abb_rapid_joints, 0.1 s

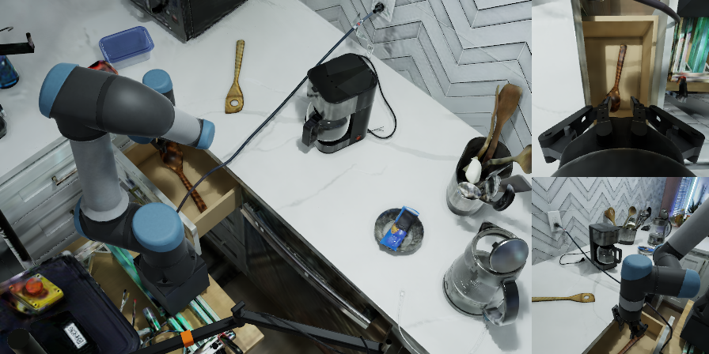R joints -150 -81 141 -150 -90 120, 246 297 9, 0 0 -100, -100 1 0, 39. Camera -310 -706 1645, 36 38 -85, 73 -69 0
MoveAbsJ [-150.0,-81.0,140.9,-149.7,-89.9,120.4], vmax, fine, tool0;
g_MoveTo 39.0;

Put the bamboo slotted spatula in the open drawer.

MoveAbsJ [-150.7,-83.7,134.3,-140.5,-90.0,101.7], vmax, fine, tool0;
